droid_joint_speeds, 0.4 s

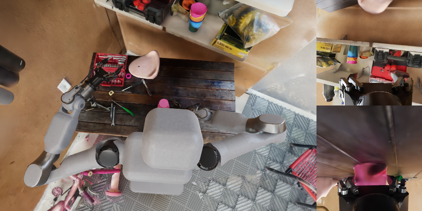R joints -150 -24 72 124 -122 -13 1, 336 -14 26, 31 85 -43, -94 35 0, 77. L joints 119 -23 -96 -129 89 -13 -19, 452 248 375, 80 -59 0, 59 80 -11, 87. Camera -26 0 1171, 30 2 -95, 7 -100 0

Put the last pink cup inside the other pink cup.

[0.20, 0.15, 0.06, 0.00, 0.41, 0.04, 0.40, 0.24, 0.00, 0.00, 0.00, 0.00, 0.00, 0.00, 0.00, 0.00]
